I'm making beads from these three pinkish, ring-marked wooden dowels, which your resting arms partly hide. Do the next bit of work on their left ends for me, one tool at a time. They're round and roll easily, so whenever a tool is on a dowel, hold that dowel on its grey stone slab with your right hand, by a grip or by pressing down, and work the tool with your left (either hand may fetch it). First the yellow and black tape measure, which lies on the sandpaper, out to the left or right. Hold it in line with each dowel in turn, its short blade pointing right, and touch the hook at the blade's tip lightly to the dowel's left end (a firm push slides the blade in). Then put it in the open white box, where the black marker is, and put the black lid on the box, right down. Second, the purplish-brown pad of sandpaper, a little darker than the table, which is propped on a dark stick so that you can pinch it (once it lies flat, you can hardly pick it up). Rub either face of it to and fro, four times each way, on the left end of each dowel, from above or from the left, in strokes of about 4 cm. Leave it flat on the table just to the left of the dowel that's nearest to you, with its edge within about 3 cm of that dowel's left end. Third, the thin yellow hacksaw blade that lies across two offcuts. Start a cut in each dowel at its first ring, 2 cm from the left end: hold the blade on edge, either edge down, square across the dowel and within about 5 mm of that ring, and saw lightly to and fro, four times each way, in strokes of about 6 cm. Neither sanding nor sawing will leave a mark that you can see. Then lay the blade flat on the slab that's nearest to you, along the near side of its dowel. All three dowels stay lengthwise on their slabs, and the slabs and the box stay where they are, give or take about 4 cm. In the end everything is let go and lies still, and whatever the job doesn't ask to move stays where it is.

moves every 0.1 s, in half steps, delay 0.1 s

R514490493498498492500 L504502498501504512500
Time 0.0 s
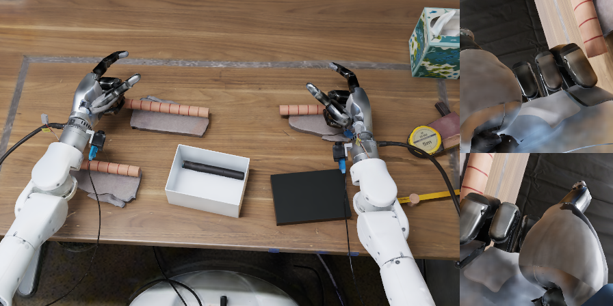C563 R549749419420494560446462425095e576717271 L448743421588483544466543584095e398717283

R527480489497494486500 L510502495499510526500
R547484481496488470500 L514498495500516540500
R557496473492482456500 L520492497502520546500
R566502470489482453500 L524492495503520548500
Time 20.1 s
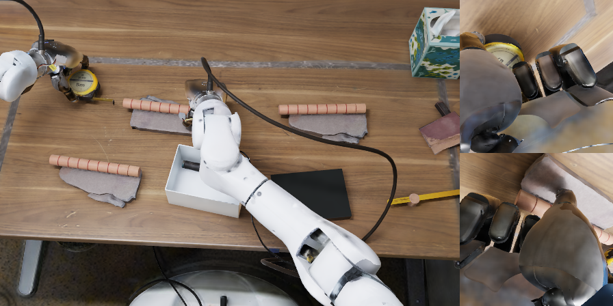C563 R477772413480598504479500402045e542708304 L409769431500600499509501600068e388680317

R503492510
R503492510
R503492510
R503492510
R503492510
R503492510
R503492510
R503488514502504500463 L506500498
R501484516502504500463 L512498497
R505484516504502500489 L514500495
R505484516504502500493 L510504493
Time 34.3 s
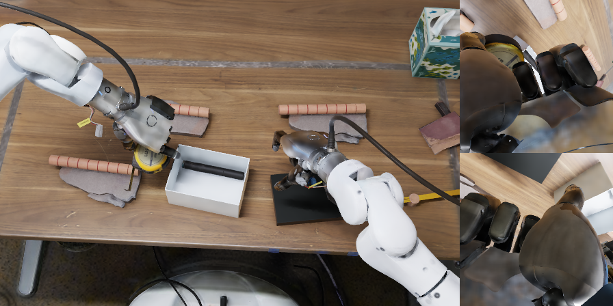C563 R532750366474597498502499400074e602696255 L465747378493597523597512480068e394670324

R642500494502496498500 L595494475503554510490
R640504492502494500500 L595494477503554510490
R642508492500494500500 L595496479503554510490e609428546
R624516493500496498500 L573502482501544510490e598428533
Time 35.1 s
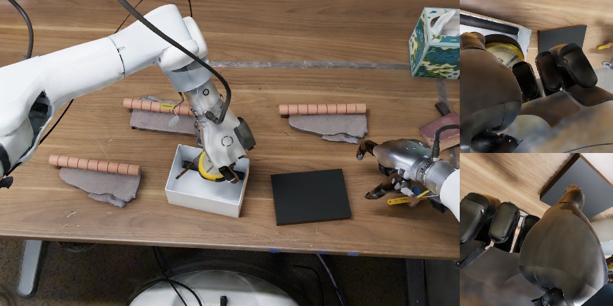C563 R571756363475597498508500400074e609684244 L495747372499596528570520432068e426654338

R500510500 L498512496e506488502
L492504506
L492504504
L496504502
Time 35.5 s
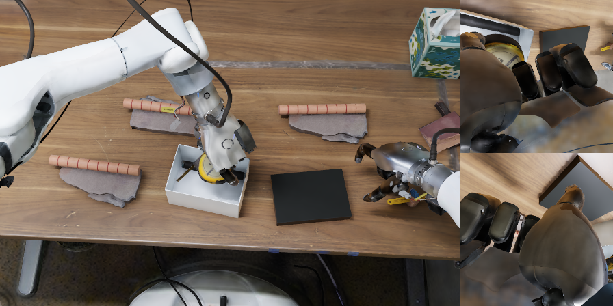C563 R571757363475597498508500400074e609684244 L495749372499596528570520432068e427653338

hold
hold
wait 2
L500516498
L498532496
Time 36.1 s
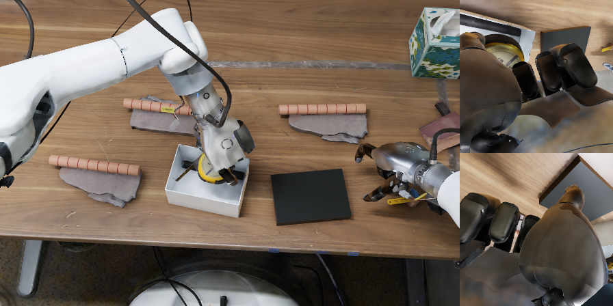C563 R571757363475597498508500400074e609684244 L495749372499596528570521432068e427654338

L498548494
L498556496e516518499
L500558496e520516499
L492558500
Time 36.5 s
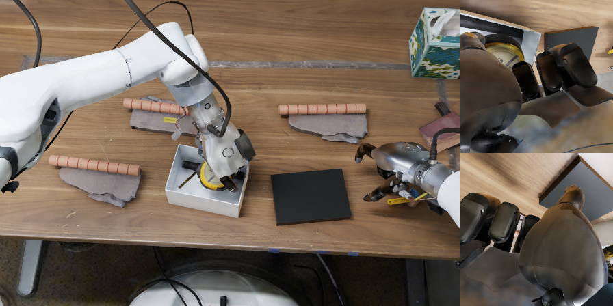C563 R571757363475597498508500400074e609684244 L496759371500596528570520432068e429658338

L492552502
L498546496
L500532494
L500524496
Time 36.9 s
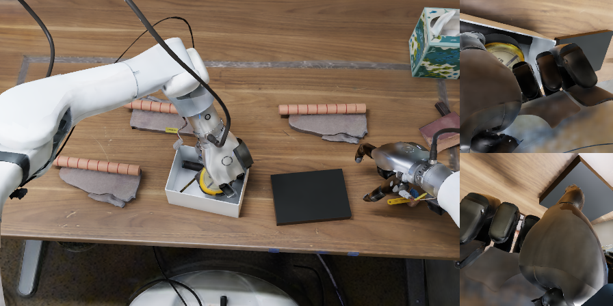C563 R571757363475597498508500400074e609684244 L495768372499596528570521432068e431661337

L500514498
L500506496e506494502
L500502496e504492502
L494500502
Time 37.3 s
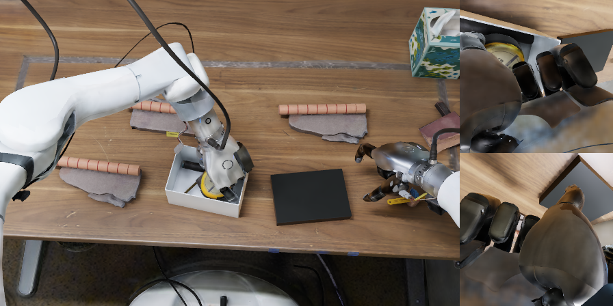C563 R571757363475597498508500400074e609684244 L495769371499596527570520432068e432662337

hold
hold
hold
hold
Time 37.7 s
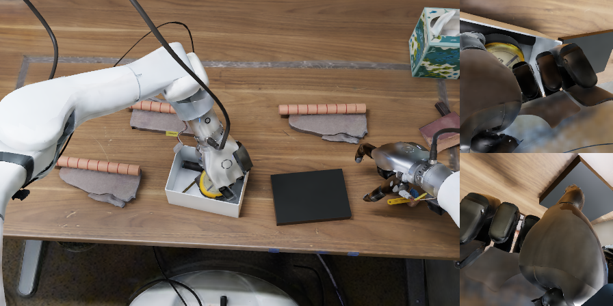C563 R571757363475597498508500400074e609684244 L495769371499596528570520432068e432662337

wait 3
L500500500500500500514
L500500500500500500513
L500500500500500500505
hold
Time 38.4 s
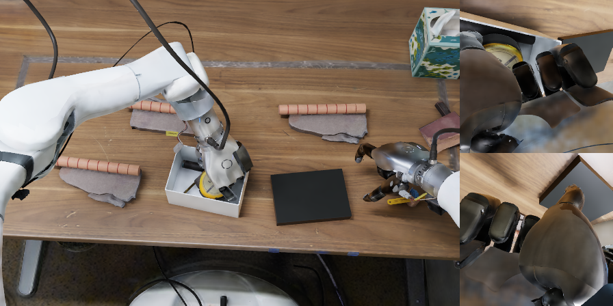C563 R571757363475597498508500400075e609684244 L495769371499596528570521432073e432661337

hold
hold
L500486500
L500470500
L502438502
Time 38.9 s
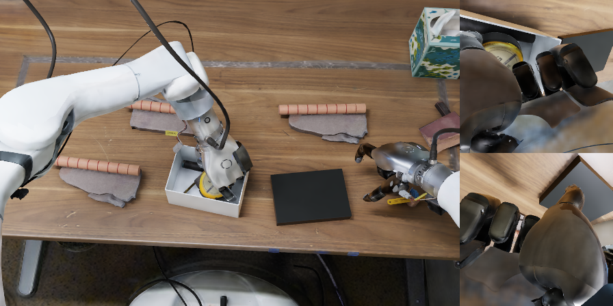C563 R571757363475597498508500400075e609684244 L494767371499596527570520432073e431659338

L502418502
L520420503502486496500
L534432500501470490500
L540460496499454484500
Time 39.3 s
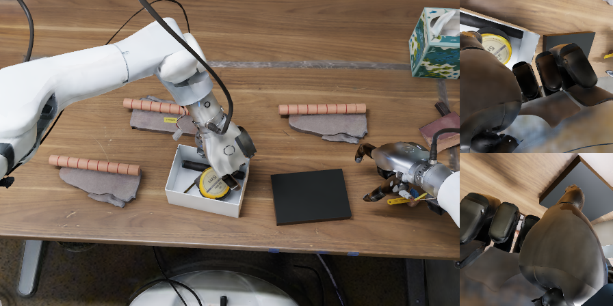C563 R571757363475597498508500400075e608685244 L497752371498596528579518441073e424655338

Re494512498 L540484494499444480500e425534486
Re494512498 L539500488497442480500e421546478
L540502490499442482500
L543504488497442480500
